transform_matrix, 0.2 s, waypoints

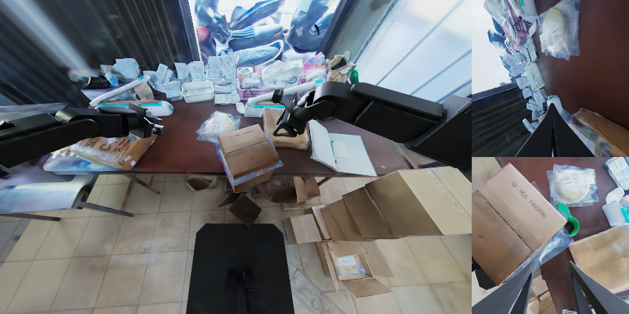R 553 -123 239, 19 46 -87, 93 -38 1, 49. L 609 323 223, 70 -31 -64, -58 27 -77, 0. Base. Camera 219 23 615, 50 1 -87, 1 -100 0
right matrix: 0.326 0.925 0.195 0.553 0.804 -0.380 0.458 -0.123 0.498 0.008 -0.867 0.239; gripper: 0.049
left matrix: -0.412 -0.583 0.700 0.609 -0.911 0.268 -0.312 0.323 -0.006 -0.767 -0.642 0.223; gripper: 0.000
base: 0.000 0.000 0.000

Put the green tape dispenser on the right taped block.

right matrix: 0.298 0.940 0.165 0.573 0.816 -0.341 0.466 -0.124 0.495 -0.004 -0.869 0.221; gripper: 0.050
left matrix: -0.412 -0.583 0.700 0.609 -0.911 0.269 -0.313 0.323 -0.006 -0.767 -0.642 0.224
